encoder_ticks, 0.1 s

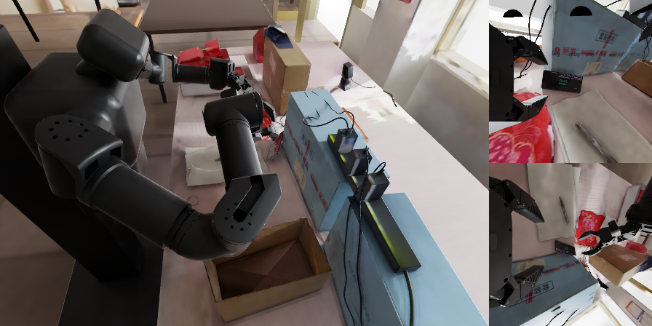R joints -75 -37 71 -130 -75 72 -15, 407 56 189, 39 49 -78, 92 -15 37, 108. L joints -10 59 -14 -90 -16 -25 -44, 502 277 75, 54 -56 -63, -67 17 -73, 85. Camera 242 -593 788, 12 68 -72, 98 -17 0
1191,1632,2861,567,1189,2867,1879,108,1930,2714,1892,1026,1862,1760,1551,85

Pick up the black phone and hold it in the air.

1191,1632,2861,567,1189,2867,1879,108,1851,2704,1849,1076,1817,1696,1516,84
